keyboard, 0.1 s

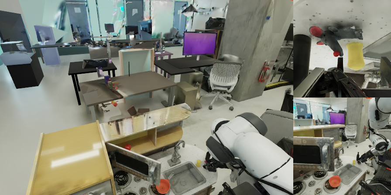R 423 935 747, -57 68 46, -63 -1 -78, 58. Camera 991, 0 47 88, 100 0 0

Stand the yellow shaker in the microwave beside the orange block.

-
